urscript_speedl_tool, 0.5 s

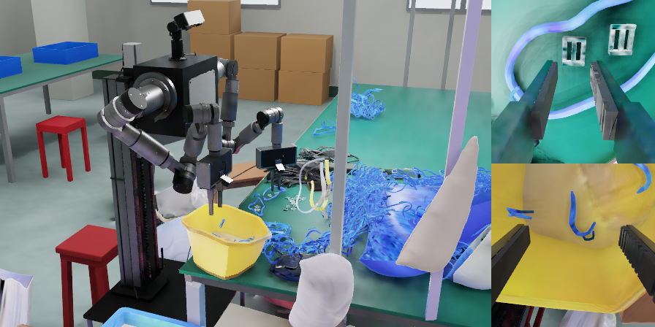R -94 707 1538, -1 100 0, -39 0 -92, 55. L 122 841 2024, 0 100 1, -93 0 -36, 21. Camera 869, 0 34 94, 100 0 0

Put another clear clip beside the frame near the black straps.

speedl(in_tool([0.000, 0.000, 0.000, 0.00, 0.00, 0.00]), a=5) # right
rq_move(103) # right
speedl(in_tool([0.001, 0.000, -0.043, 0.00, 0.00, 0.00]), a=5) # left
rq_move(191) # left
